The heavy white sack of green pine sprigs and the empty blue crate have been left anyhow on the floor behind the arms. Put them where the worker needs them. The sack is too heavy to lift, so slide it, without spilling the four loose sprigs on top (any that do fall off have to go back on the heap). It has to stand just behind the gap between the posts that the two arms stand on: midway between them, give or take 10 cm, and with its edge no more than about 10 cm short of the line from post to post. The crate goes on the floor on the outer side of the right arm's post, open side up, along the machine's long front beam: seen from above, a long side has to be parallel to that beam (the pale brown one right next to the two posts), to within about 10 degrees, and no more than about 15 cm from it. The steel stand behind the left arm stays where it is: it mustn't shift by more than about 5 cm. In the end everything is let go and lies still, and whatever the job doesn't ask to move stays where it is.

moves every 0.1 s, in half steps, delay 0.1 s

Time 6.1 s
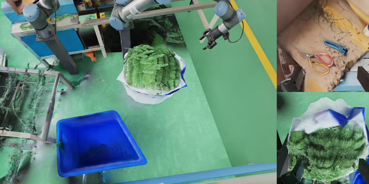C568 R625758450453588493515500401088 L276674582494589545598498519087

R510626484498498510500
R513642482500498508500
R515658481500498510500
R515660479498498510500
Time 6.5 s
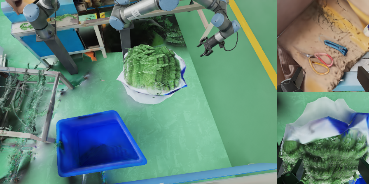C568 R627780448449586492516500401088 L276674582494589545598498519087

R513660481498496510500
R510660484498498508500
R507652487
R502648490499500504500
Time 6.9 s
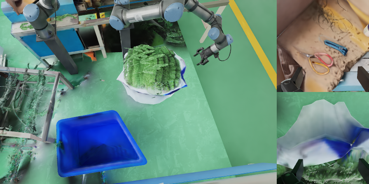C568 R629812445444582490517500402088 L276674582494589545598498519087

R498642493
R495640497
R488628497
R484620498
